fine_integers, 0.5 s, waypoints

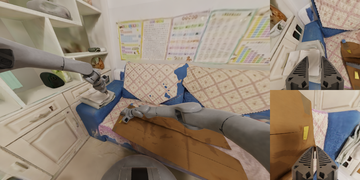R 647 177 43, 50 58 -64, 17 66 74, 8. L 704 337 299, 65 16 -74, -27 -86 -43, 59. Base. Camera 39 24 705, 87 0 -50, 0 -100 0
64709,17737,4347,5069,24669,10366,819,70431,33712,29865,-25983,5794,-9172,5888,0,0,0

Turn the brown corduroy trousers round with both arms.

64606,17718,4215,5017,24688,10338,0,70410,33724,29850,-25994,5783,-9164,6008,6,-4,2
